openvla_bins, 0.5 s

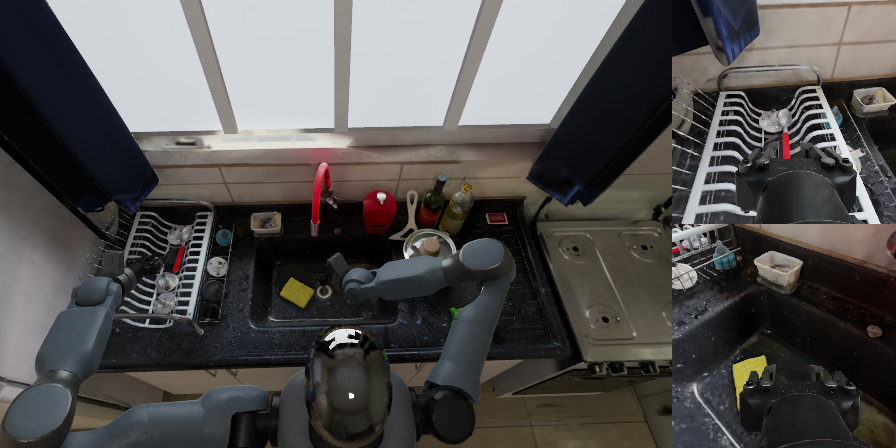R -62 163 1322, -43 -3 90, 76 -54 35, 50. L -557 103 1191, 6 -24 97, 100 8 -4, 32. Camera 1232, 0 -54 -84

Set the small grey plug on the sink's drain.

144 110 147 120 139 134 124 128 128 128 128 128 128 79
